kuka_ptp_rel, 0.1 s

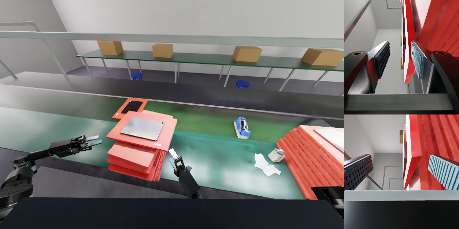R joints -80 58 -109 -88 59 -165, 416 10 257, 87 50 1, 1 0 -100, 82. L joints 47 69 29 -18 -124 35, 508 450 253, 36 -93 0, 0 0 -100, 33. Torso joints 321. Base. Camera 108 2 804, 76 0 -65, 1 -100 0

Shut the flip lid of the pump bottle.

R: PTP_REL {A1 0.02, A2 -0.03, A3 -0.06, A4 0.02, A5 0.00, A6 -0.01}
R: GRIP(84.4)
L: PTP_REL {A1 -0.05, A2 0.20, A3 0.28, A4 -0.01, A5 -0.11, A6 -0.05}
L: GRIP(35.6)
